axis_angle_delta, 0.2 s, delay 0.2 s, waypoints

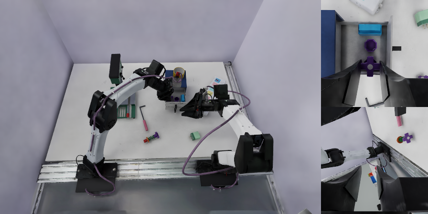R 231 -135 205, 24 90 -38, -27 -31 -91, 30. L 358 -81 147, -4 -76 -65, -100 5 0, 37. Camera -184 -2 954, 51 -2 -86, -3 -100 1

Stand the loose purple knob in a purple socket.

right position: 0.0 0.0 0.0; rotation: 0.08 0.12 -0.99 0.3; gripper: 3.1
left position: 0.1 0.0 -0.4; rotation: 0.08 0.26 0.96 1.0; gripper: 0.0
